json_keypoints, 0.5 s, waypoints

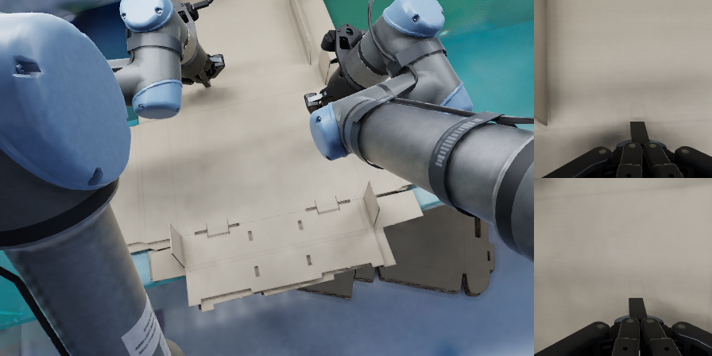R 572 20 57, 1 44 -90, 38 -83 -40, 0. L 664 279 41, 34 -3 -94, 31 -94 14, 0. Camera 84 -15 752, 44 15 -89, 16 -98 -8
{"right": {"points": [571.2, -32.5, 164.9, 568.0, 28.5, 61.1, 575.7, 11.8, 53.0]}, "left": {"points": [623.3, 283.0, 154.0, 667.5, 270.0, 42.7, 661.3, 288.8, 39.9]}}

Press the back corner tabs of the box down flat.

{"right": {"points": [659.0, 39.6, 193.0, 676.1, 76.9, 79.8, 683.8, 58.7, 76.7]}, "left": {"points": [596.8, 316.9, 182.5, 637.1, 300.9, 70.1, 631.0, 319.8, 67.0]}}
